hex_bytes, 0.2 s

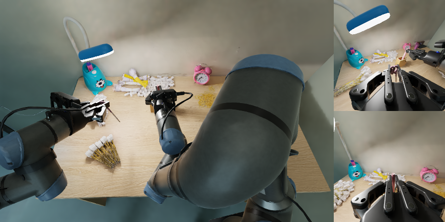R -31 586 494, -18 27 95, 98 2 18, 12. L -228 528 372, 42 46 78, 90 -11 -43, 22. Camera 775, 1 84 54, 100 -1 0

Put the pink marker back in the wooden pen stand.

774809828800800800FFA800800800800800800FFF
